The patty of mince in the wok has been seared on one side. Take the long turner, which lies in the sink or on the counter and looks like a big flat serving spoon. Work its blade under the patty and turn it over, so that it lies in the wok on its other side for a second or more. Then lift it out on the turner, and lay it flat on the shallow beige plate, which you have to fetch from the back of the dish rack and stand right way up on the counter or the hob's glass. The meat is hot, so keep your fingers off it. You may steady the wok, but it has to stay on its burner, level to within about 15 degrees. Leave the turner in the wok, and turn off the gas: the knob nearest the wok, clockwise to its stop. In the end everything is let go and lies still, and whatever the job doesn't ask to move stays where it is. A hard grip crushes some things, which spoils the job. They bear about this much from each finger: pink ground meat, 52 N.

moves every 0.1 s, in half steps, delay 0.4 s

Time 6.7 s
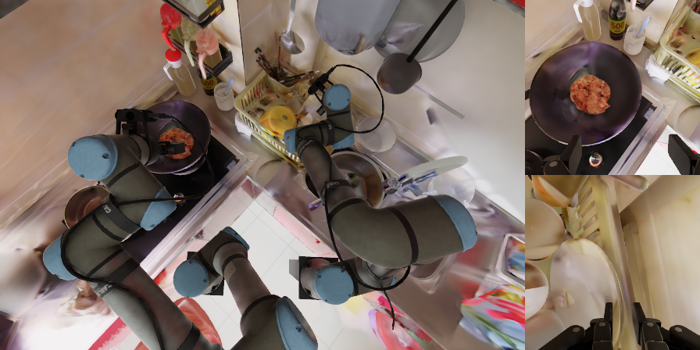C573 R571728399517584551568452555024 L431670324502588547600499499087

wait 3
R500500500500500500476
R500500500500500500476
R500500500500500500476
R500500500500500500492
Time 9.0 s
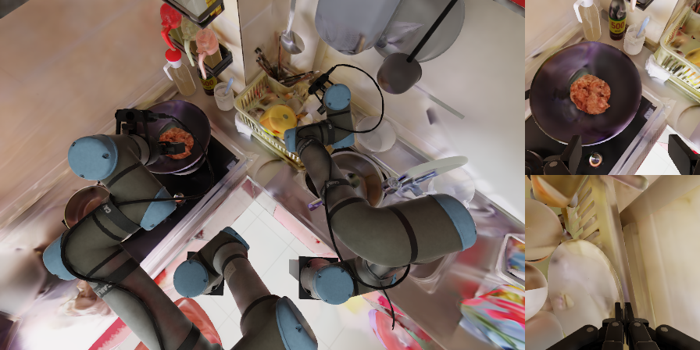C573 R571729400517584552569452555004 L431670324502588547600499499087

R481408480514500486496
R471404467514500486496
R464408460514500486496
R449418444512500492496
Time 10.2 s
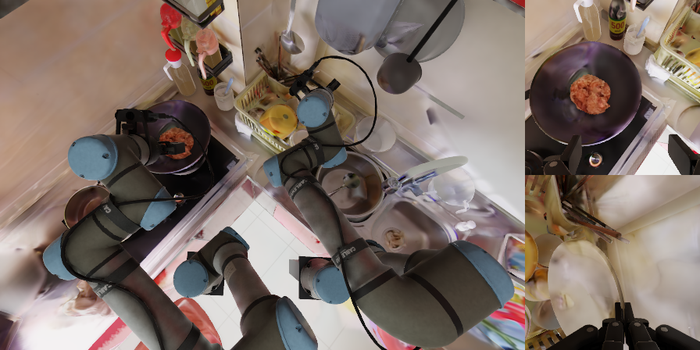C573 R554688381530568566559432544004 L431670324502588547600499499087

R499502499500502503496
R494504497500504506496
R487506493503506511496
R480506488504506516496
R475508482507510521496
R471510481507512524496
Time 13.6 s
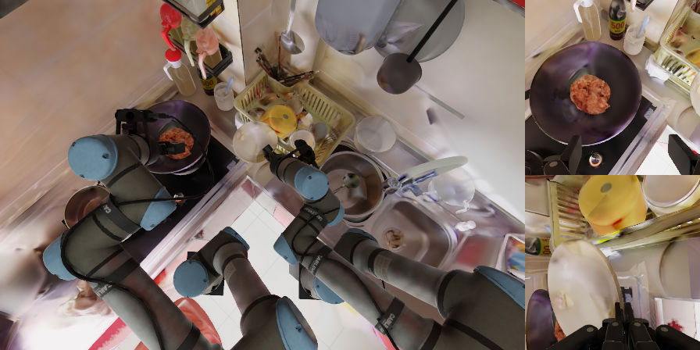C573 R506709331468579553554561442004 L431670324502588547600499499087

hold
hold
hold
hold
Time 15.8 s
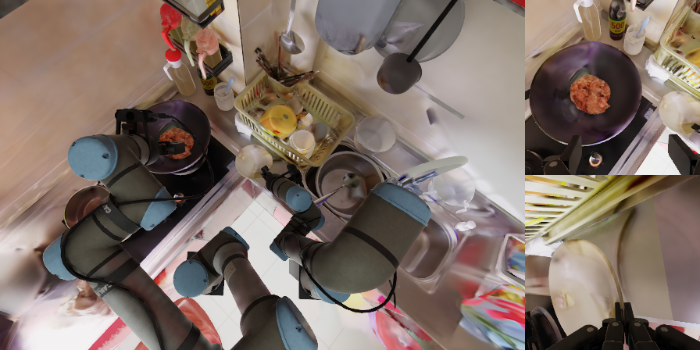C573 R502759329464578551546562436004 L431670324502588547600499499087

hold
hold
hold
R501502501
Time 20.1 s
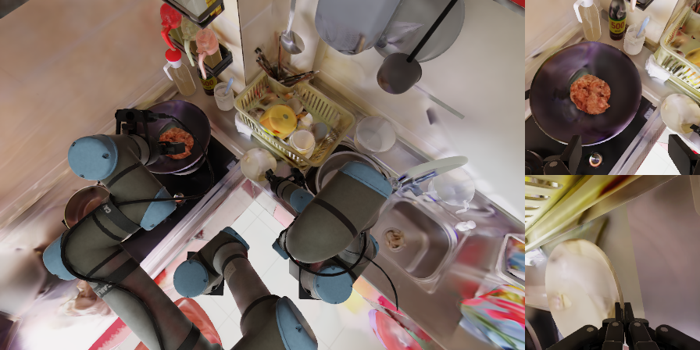C573 R507770329464579550546562436004 L431670324502588547600499499087

R501502499499500499507
hold
hold
hold
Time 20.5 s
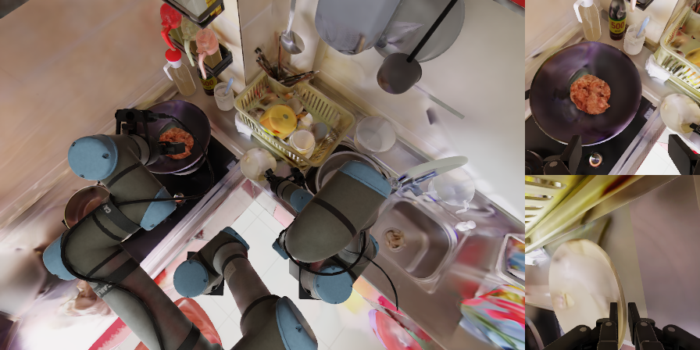C573 R506770330464578551546563437018 L431670324502588547600499499087

hold
hold
hold
hold
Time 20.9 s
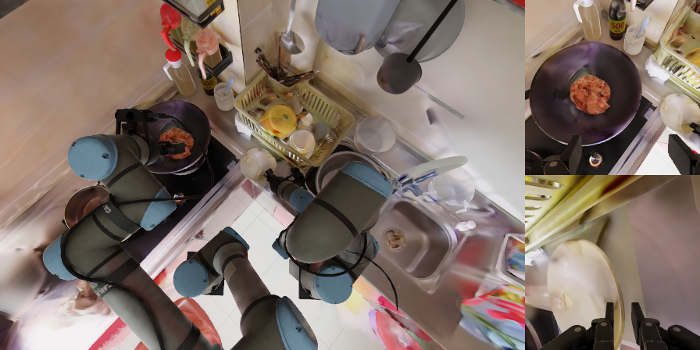C573 R506770330464578551546562436022 L431670324502588547600499499087

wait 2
R509480486
R519460474
R528438460499500499500
R531434457494500497500
R537424446487502493500
R541418439480502488500
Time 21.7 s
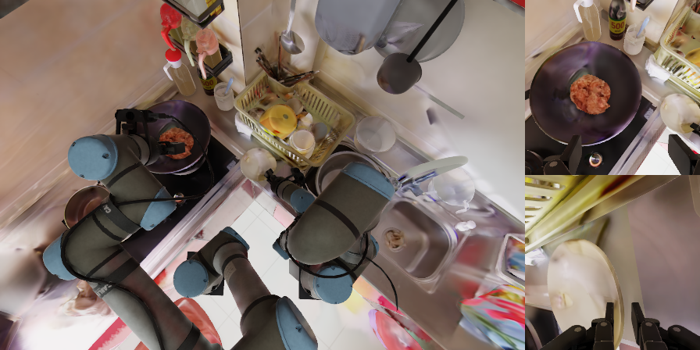C573 R507768328464579550546562436022 L431670324502588547600499499087

R541412433478502485500
R540410437478500485500
R540410434478502485500
R541412436476502484500
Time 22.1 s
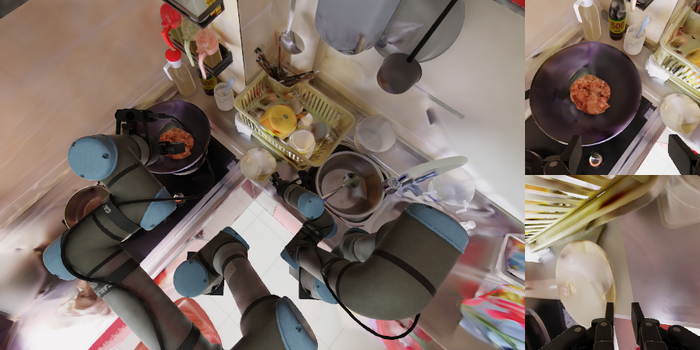C573 R514756319468583546548556433022 L431670324502588547600499499087

R540412434476502484500
R541412436476500484500
R525444460486500491500
R509476483494500497500
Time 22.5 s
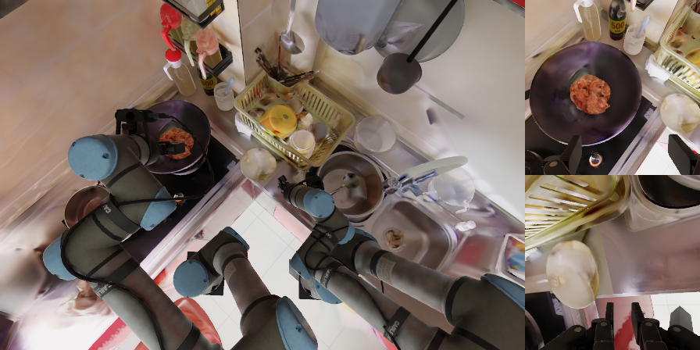C573 R522740307477591533552541425022 L431670324502588547600499499087

hold
hold
hold
hold
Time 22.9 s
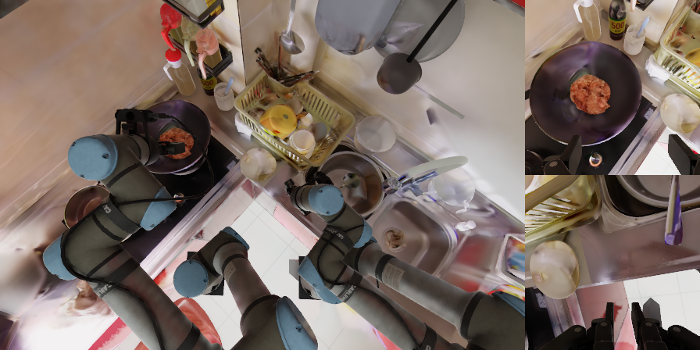C573 R528727298485596522555527421022 L431670324502588547600499499087

R508508506499500499500
R529530522496502493500
R563560542493502487500
R596590555488502481500
R627614555482502481500
R648626542479502484500
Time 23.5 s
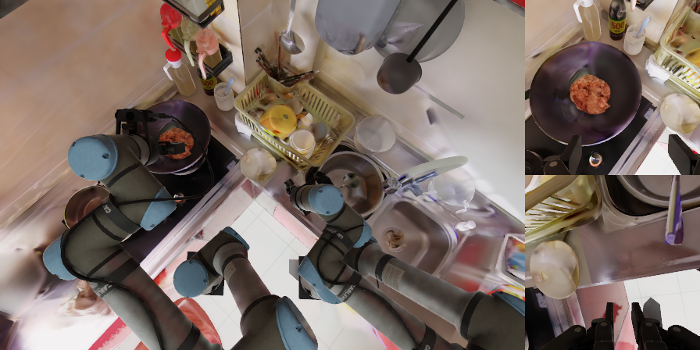C573 R528728299485597522555526420022 L431670324502588547600499499087

R657628519478502488500
R647616498479500492500
R621594484483502497500
R578562483489500500500
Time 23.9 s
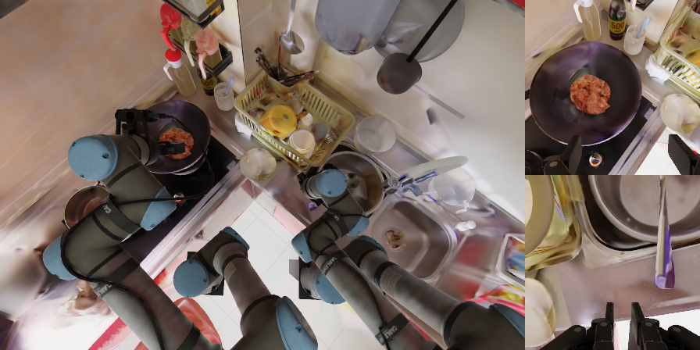C573 R546745308496599514556514418022 L431670324502588547600499499087

R536528491
R509506497
hold
hold
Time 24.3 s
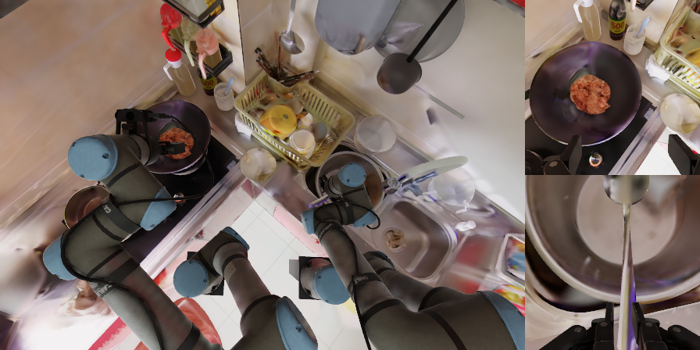C573 R571765308500600501555501417022 L431670324502588547600499499087

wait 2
R506508506500502500514
R511518512500502500514
R517526515500500500514
R517524515
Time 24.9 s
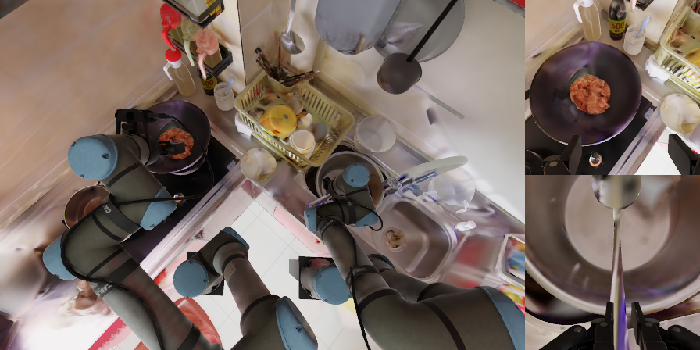C573 R574767307500600500556500417022 L431670324502588547600499499087

R511516509
R508514509
R510516507
R511520509
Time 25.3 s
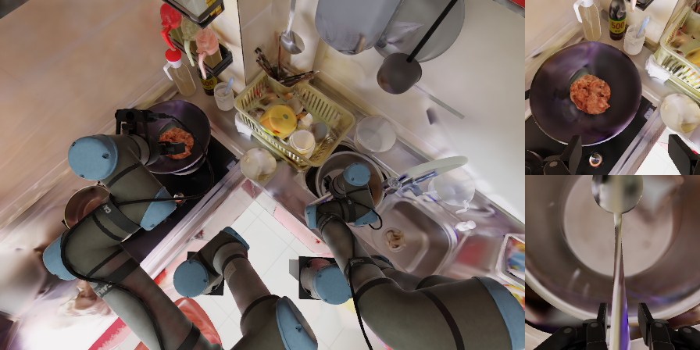C573 R576770309500600500555500417036 L431670324502588547600499499087

R511518509
R508516509
R508514506
R507512504
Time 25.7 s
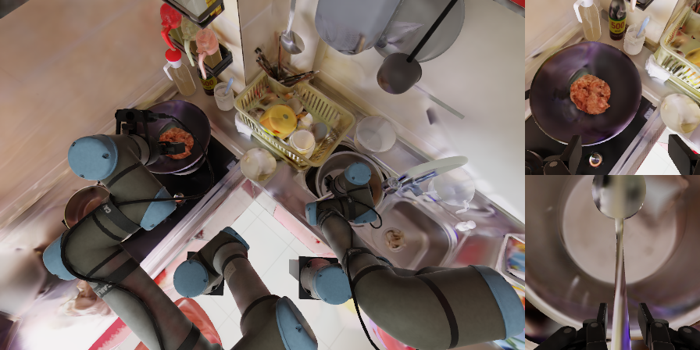C573 R578773310500600500555500417036 L431670324502588547600499499087

R507512504
R504512504
R503512503
R503510503
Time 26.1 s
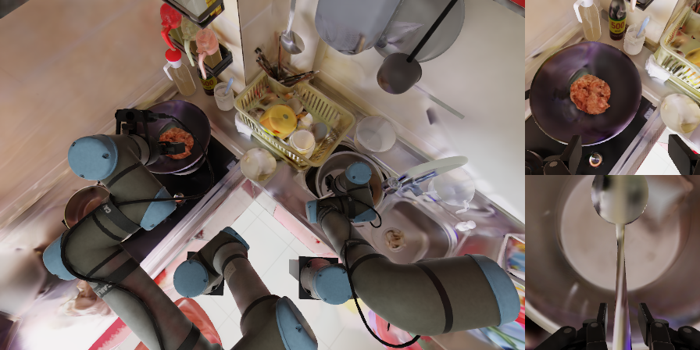C573 R579776312500600500555500417036 L431670324502588547600499499087

R504510502
R504510502
R503506500
R503506500
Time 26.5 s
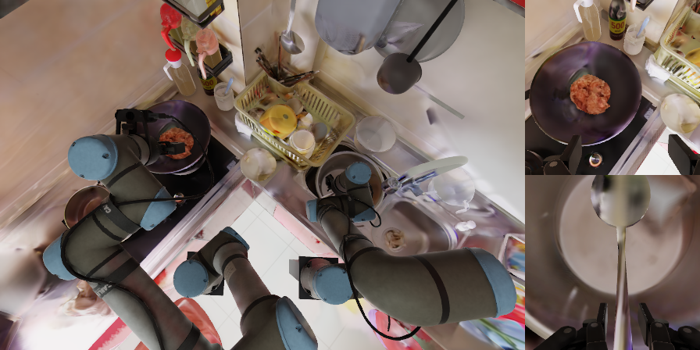C573 R580778312500600500555500417036 L431670324502588547600499499087

R503506500
R503508500
R503506500
R503506500
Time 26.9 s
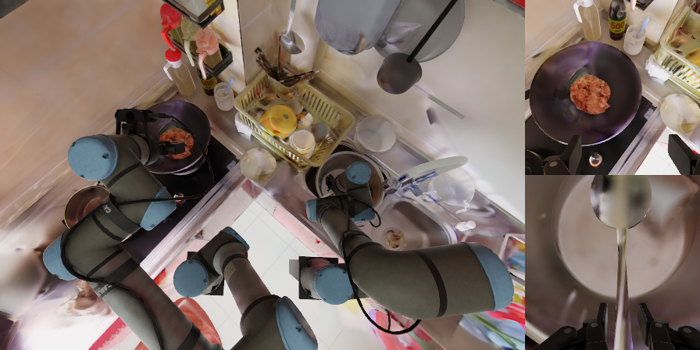C573 R580779313500600500555500417036 L431670324502588547600499499087

R503506500
R501506501
R501506501
R501506501
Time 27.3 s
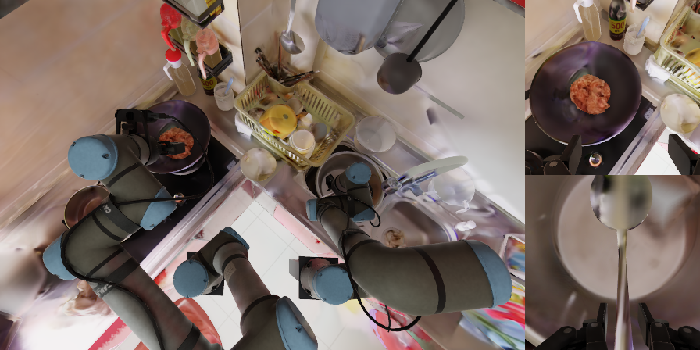C573 R581780313500600500555500417036 L431670324502588547600499499087

R503506500
R503506500
R503508500
R501506499
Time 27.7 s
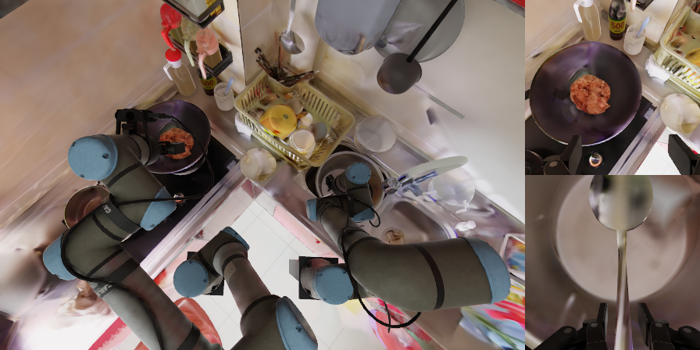C573 R581781313500600500555500417036 L431670324502588547600499499087

hold
hold
hold
R501500499500500500464
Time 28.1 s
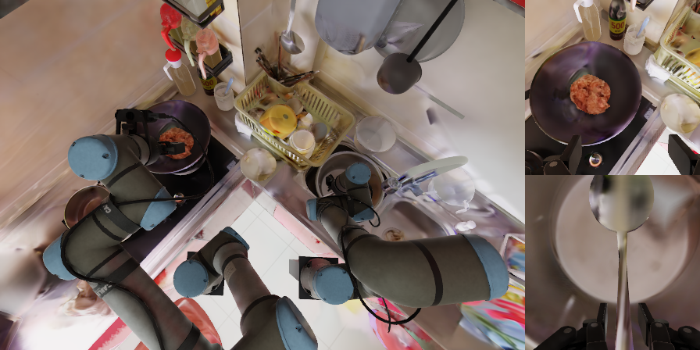C573 R581782313500600500555500417036 L431670324502588547600499499087

R500500500500500500464
R500500500500500500464
R500500500500500500480
R500500500500500500480
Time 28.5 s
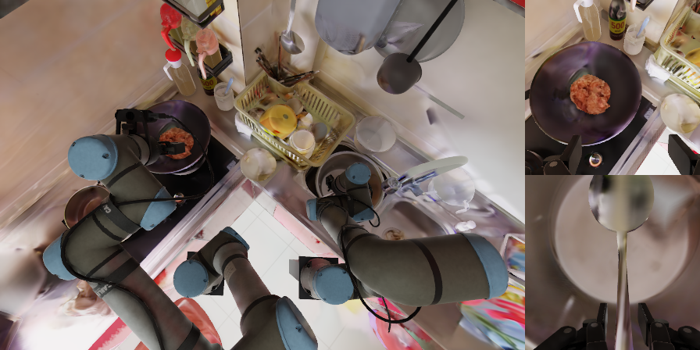C573 R581782313500600500555500417035 L431670324502588547600499499087

R500500500500500500480
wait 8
R497470497
R496440496
R487406495
R482398495
R470384492
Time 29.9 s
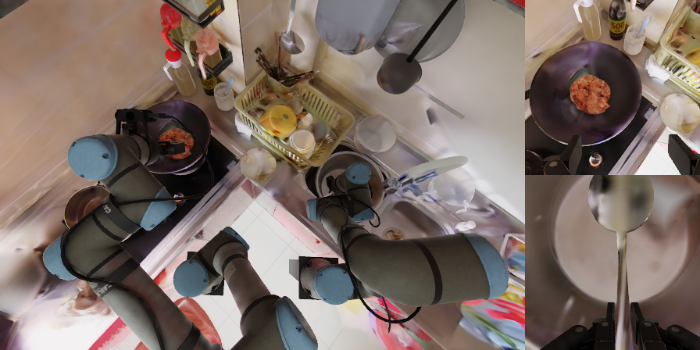C573 R581782313500600500555500417020 L431670324502588547600499499087

R463376491
R458370491
R458370491
R459372492
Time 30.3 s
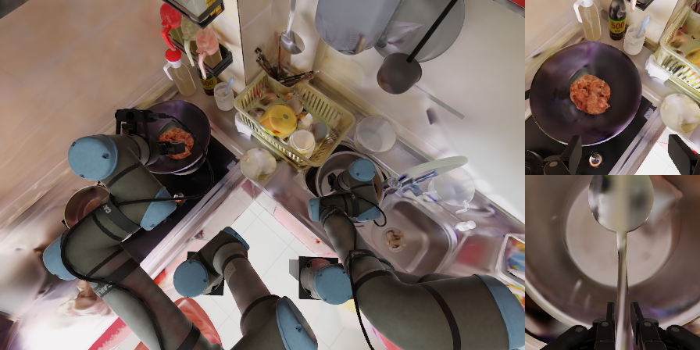C573 R579766311500600499555499417020 L431670324502588547600499499087

R459372495
R458372502
R459370506
R459370509
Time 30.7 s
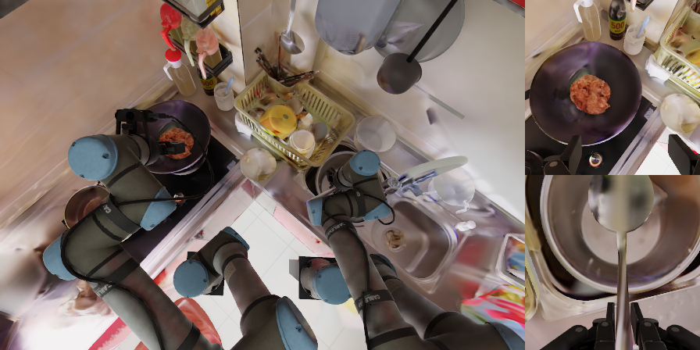C573 R572743309500600499555499417020 L431670324502588547600499499087

R459370509
R457372510
R460370510
R474418508
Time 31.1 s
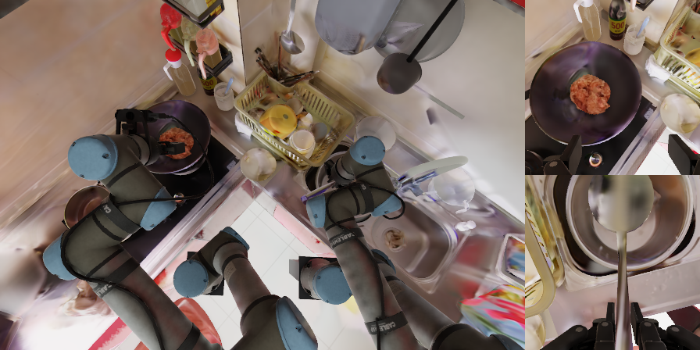C573 R564720309500600500555500417020 L431670324502588547600499499087

R490466504
hold
hold
hold
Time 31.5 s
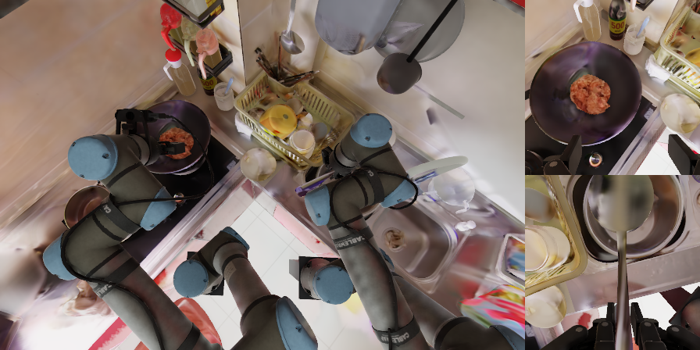C573 R557697311500600500555500417020 L431670324502588547600499499087

hold
L499498501500496497500
L497496503499492493500
L493494504499486490500
L491492505497482489500
L489490505496478487500
L487488507495474483500
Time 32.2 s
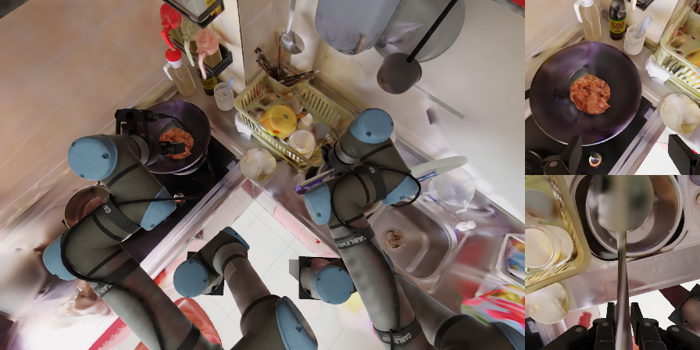C573 R556695311500600500555500417020 L431670324502588547600498500087

L486488508495470480500
L483486511495464477500
L480486511493462476500
L477484511491458473500
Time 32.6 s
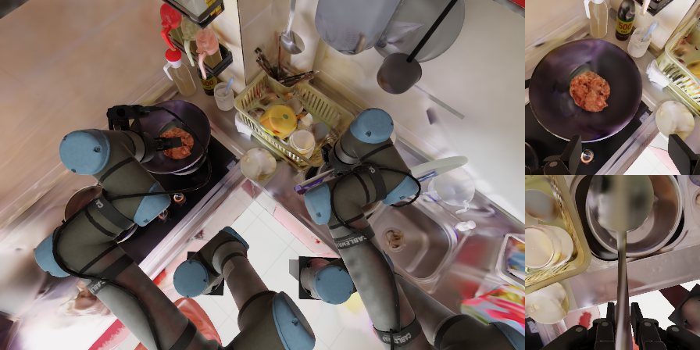C573 R556695311500600500555500417020 L430668325503589546599490512087

L477484511492456472500
L476482512491452470500
L474482514489450469500
L471482513487446469500
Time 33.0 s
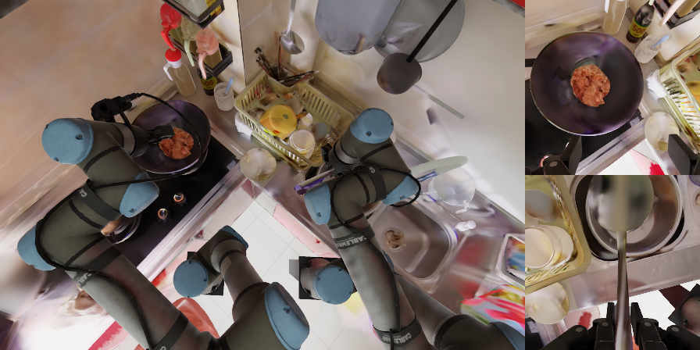C573 R556695311500600500555500417020 L426666327506590543591477534087

L471482513487444469500
L469482513485442467500
L467482515484440466500
L466482513484438466500
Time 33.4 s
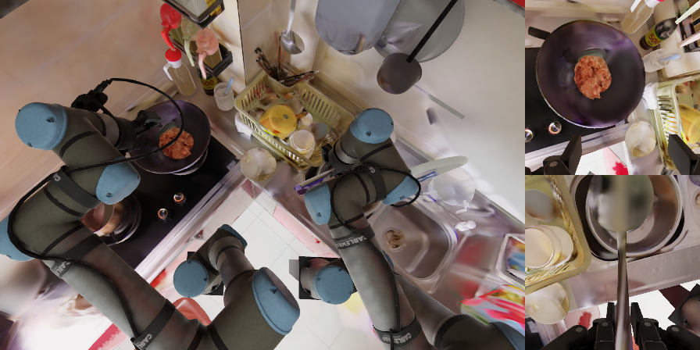C573 R556695311500600500555500417020 L422662329511591540571465561087

L466482513482438467500
L464482512481438466500
L463484513480436464500
L463484510478436466500
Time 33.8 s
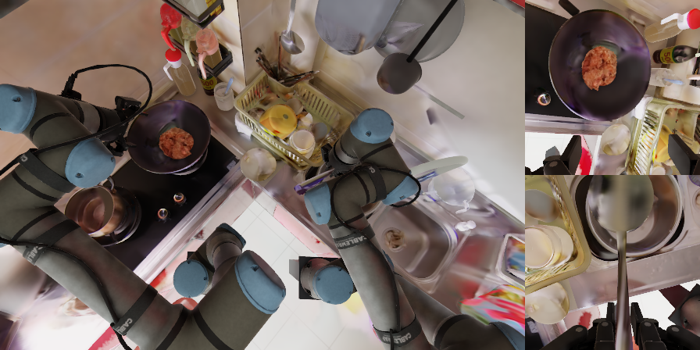C573 R556695311500600500555500417020 L416659331516592536535461585087

L462484512478436466500
L463486510477436467500
L462486512475436465500
L462488509474436467500
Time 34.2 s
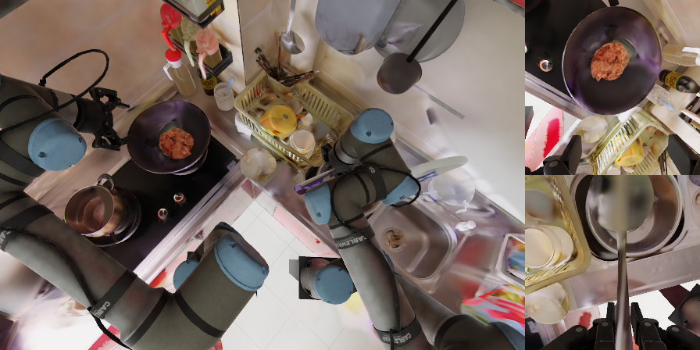C573 R556695311500600500555500417020 L410656334522592532490469595087

L462488509474438467500
L463490508474440470500
L463490508474442470500
L463490508474442470500
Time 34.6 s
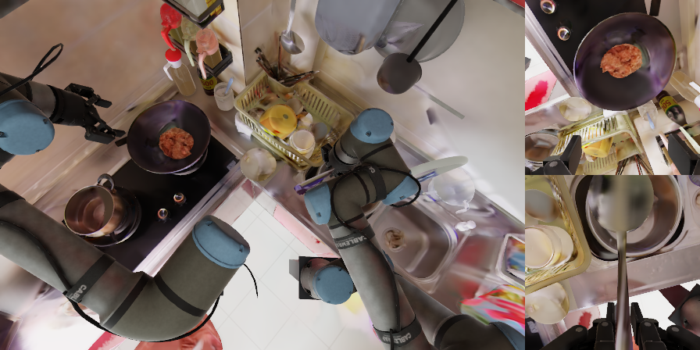C573 R556695311500600500555500417020 L403653336530591529448490585087

L463490508472444471500
L464492506472446471500
L466494505474450473500
L469494505475452474500
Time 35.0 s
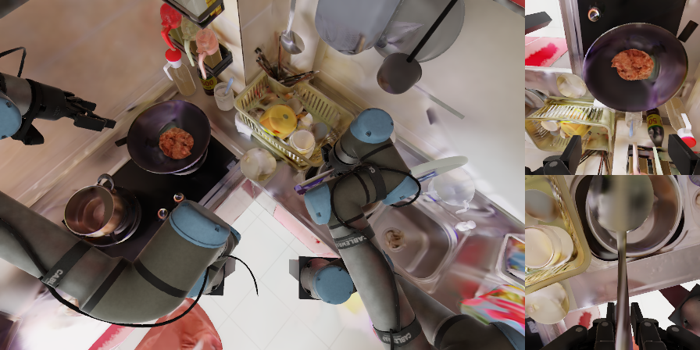C573 R556695311500600500555500417020 L396651337537589527421515559087

L470494506474454475500
L472494505475456477500
L473496504476460478500
L474496502479464481500
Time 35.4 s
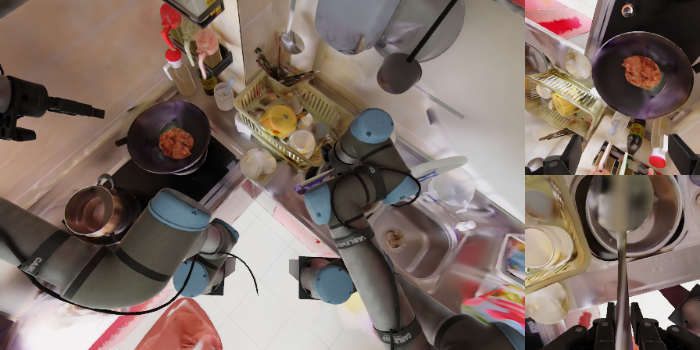C573 R556695311500600500555500417020 L390650338544586525411538525087

L477498502481468483500
L479498501482472484500
L483498502486476486500
L484498501488480487500
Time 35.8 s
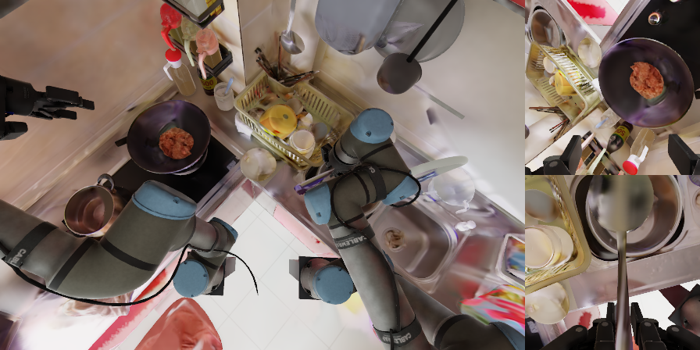C573 R556695311500600500555500417020 L386649339549584525414551498087

L487500501490484490500
L490500501492488494500
L496500501494492497500
hold
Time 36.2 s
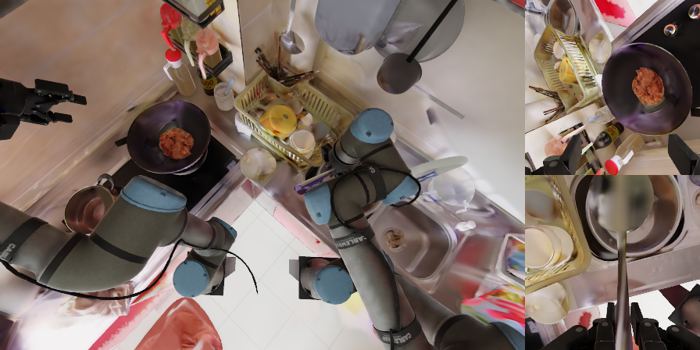C573 R556695311500600500555500417020 L382649339553581525423559474087

hold
hold
hold
hold
